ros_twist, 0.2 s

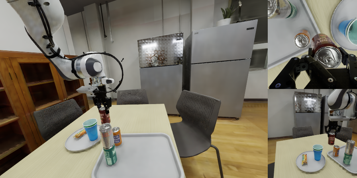R 561 62 221, -1 0 -100, 25 97 0, 59. Camera 87 -302 482, 92 30 -24, 29 -95 -10

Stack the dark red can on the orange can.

twist: {linear: {x: -0.004, y: -0.038, z: -0.010}, angular: {x: 0.00, y: 0.00, z: 0.00}}
gripper: {position: 0.019}
